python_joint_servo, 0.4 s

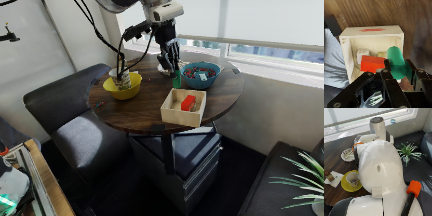R joints 5 13 -25 -109 -2 128 50, 597 -229 143, 6 -15 -99, 94 35 0, 28. Camera 214 -579 393, 52 60 -61, 69 -71 -12
arm.servo_j([0.081, 0.229, -0.438, -1.896, -0.034, 2.235, 0.880])
arm.gripper.move(0.028)

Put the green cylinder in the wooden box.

arm.servo_j([0.061, 0.219, -0.456, -1.998, -0.051, 2.328, 0.896])
arm.gripper.move(0.000)
